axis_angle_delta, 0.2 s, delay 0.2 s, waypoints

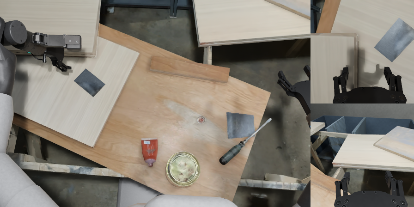R 470 -331 233, 94 25 -23, 26 -97 -1, 72. L 553 373 103, 22 -33 -92, -97 -3 -22, 72. Camera 105 56 1044, 30 1 -96, 4 -100 0

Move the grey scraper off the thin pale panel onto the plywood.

left position: -2.0 -2.4 -1.3; rotation: 0.54 0.14 -0.83 17.2
